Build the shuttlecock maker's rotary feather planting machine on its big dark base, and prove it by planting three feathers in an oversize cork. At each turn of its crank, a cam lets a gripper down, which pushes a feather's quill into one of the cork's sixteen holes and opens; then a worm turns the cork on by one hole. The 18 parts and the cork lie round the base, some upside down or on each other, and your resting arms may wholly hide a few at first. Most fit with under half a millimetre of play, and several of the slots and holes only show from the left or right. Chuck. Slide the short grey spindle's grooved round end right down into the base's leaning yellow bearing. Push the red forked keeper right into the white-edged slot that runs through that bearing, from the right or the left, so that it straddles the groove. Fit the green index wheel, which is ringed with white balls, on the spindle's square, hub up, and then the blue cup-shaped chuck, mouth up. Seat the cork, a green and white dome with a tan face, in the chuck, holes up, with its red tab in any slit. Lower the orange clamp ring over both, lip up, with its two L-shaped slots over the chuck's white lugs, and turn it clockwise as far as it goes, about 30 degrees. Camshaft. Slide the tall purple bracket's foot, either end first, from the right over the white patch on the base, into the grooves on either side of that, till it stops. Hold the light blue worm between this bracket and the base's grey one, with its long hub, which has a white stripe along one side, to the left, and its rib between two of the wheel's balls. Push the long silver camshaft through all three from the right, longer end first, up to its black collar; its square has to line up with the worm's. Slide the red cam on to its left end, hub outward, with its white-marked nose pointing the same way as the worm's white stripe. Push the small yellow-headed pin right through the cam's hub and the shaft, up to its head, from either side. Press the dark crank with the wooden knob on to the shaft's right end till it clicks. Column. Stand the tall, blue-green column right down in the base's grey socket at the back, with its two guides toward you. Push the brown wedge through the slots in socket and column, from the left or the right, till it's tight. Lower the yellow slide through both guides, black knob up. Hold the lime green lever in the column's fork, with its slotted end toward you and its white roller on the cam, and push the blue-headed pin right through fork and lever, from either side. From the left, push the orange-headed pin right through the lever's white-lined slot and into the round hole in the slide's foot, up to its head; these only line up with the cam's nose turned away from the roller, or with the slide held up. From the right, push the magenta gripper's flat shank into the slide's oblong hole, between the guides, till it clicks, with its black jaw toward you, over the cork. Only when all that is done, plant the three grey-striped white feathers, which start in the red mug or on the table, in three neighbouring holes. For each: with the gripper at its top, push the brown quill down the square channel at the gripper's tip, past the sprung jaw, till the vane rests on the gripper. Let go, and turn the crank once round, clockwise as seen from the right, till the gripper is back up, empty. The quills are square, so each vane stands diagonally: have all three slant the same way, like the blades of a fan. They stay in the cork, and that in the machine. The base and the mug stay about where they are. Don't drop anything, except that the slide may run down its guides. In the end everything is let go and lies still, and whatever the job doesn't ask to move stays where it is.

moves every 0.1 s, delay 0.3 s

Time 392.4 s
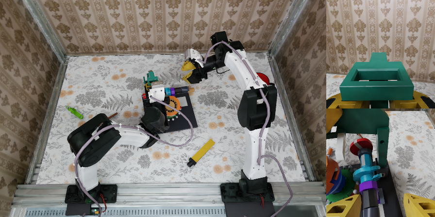C560 R513690400414551498498499600043 L485678385481486597598500519016

L494537505489496513500
L493541505488495515500
L492545505486495516500
L492545505486495516500
L492544504486495516500
L492544504486495516500
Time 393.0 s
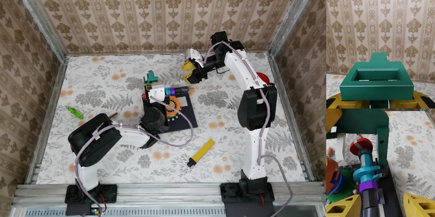C560 R513690400414551498498499600043 L485678385481485597598500519016

L493540504488496514500
L494536504489496513500
L495532503490497511500
L495529503491497510500
L496525503492497509500
L497522503493498508500
L498518503494498506500
L499515502495499505500
L499511502496499503500
L499508502497499502500
L498508503497499502500
L497508503497499502500
L497508503497499502500
L498508503497499502500
L498508503497499502500
L498508503497499502500
L498508502497499502500
L499508502497499502500
L500508501497499502500
L501502499500500500500
L502496496502501498500
L502499497501500499500
L500501499500500500500
L500501499500500500531
L500500499500500500531
L500500499500500500520
hold
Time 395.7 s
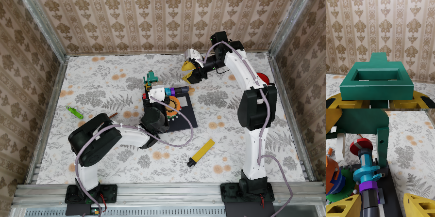C560 R513690400414551498498499600043 L485679385481485597598500519022

hold
hold
L500505493495498500500
L500511487490497501500
